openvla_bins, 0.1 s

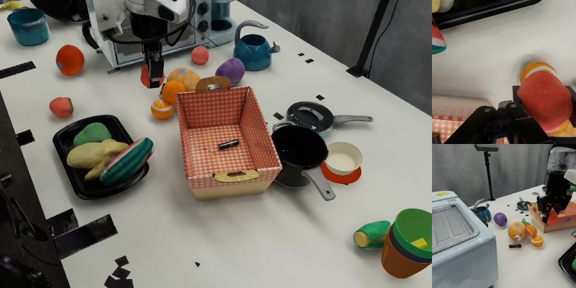R -142 -150 800, -10 67 74, -30 -73 61, 43. Camera 585, 0 -72 -69

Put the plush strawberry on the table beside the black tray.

121 128 135 128 128 128 7
